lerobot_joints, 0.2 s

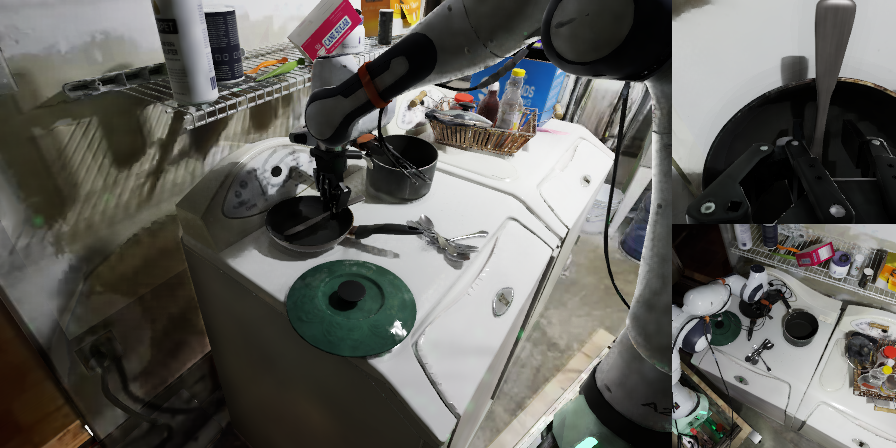R joints -1 23 9 -106 -3 129 -73, 627 76 36, -2 1 -100, -99 13 2, 36. Camera 13 533 548, 64 -50 -58, -60 -80 2
{"j1.pos": -1.3, "j2.pos": 23.1, "j3.pos": 8.6, "j4.pos": -106.1, "j5.pos": -3.4, "j6.pos": 129.0, "j7.pos": -72.9, "grip.pos": 41}

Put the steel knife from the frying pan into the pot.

{"j1.pos": -0.9, "j2.pos": 23.3, "j3.pos": 8.1, "j4.pos": -107.0, "j5.pos": -4.2, "j6.pos": 131.0, "j7.pos": -71.4, "grip.pos": 41}
